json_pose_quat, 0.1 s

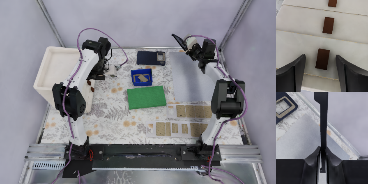R 557 -285 184, 86 35 -37, 50 -70 51, 9. L 369 289 205, 16 32 -93, -98 -2 -18, 56. Camera -182 7 951, 51 2 -86, 1 -100 -1
{"right": {"position": [0.557, -0.285, 0.184], "rotation": [0.053, 0.733, 0.382, 0.561], "gripper": 0.009}, "left": {"position": [0.369, 0.289, 0.205], "rotation": [0.174, -0.712, 0.679, 0.052], "gripper": 0.056}}

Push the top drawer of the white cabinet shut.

{"right": {"position": [0.578, -0.305, 0.164], "rotation": [0.157, 0.713, 0.461, 0.505], "gripper": 0.000}, "left": {"position": [0.365, 0.297, 0.204], "rotation": [0.177, -0.707, 0.682, 0.066]}}
